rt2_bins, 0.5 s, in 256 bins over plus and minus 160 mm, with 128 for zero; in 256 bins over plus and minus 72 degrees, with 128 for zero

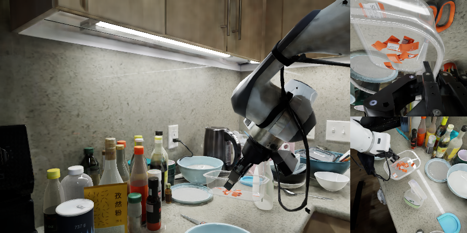R 715 32 144, 46 26 -85, -51 86 -2, 7. Camera 180 486 409, 89 -45 -9, -45 -89 0

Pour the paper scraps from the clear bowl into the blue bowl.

0 125 158 157 132 146 98 255
